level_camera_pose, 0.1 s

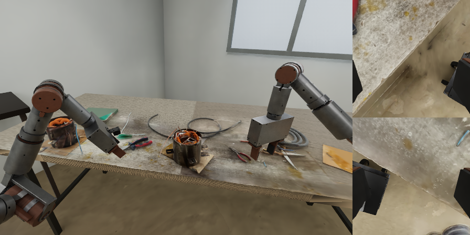R 319 385 493, -1 100 1, 92 0 39, 72. L -216 382 515, 42 87 27, 53 0 -85, 72. Base. Camera 502, 0 44 90, 100 -1 0
R580596373499600501592500539072 L446595379542587527553500415072 B500500500

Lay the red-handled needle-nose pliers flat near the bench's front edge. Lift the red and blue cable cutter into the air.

B510501503
